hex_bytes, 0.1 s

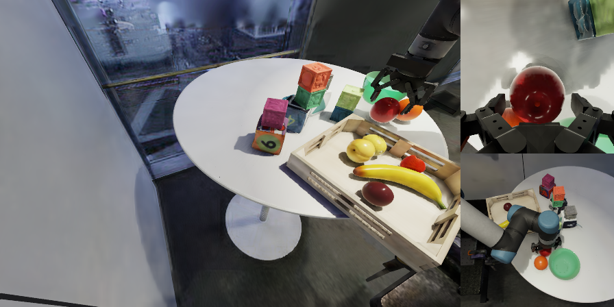R 506 327 516, 1 100 1, -56 0 83, 85. Camera 378, 0 73 68, 100 1 0

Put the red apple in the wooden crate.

7FF7FA7FE8008008001B2
